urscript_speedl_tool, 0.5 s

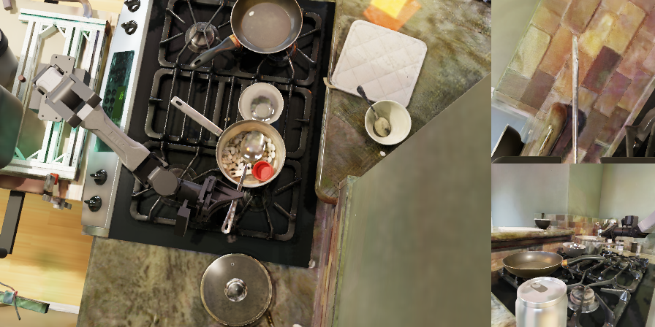R -22 1421 184, 95 5 -30, -19 87 -46, 1. Camera 1582, 0 98 18, 100 0 0

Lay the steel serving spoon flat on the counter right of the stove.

speedl(in_tool([0.064, -0.046, -0.001, -0.01, 0.00, 0.48]), a=5)
rq_move(255)
